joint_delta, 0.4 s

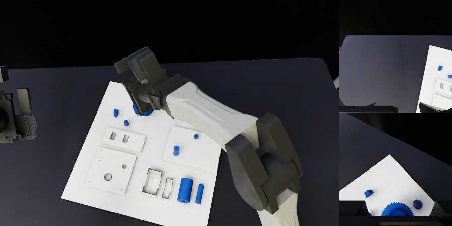R joints 32 124 97 -22 1 2, 459 39 75, 57 34 -75, 51 -86 -1, 30. L joints 14 75 71 -41 9 11, 337 312 219, 71 1 -70, 0 -100 -2, 73. Camera 2 10 820, 49 -5 -87, -9 -100 0

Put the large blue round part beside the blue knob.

R493520489544513505470
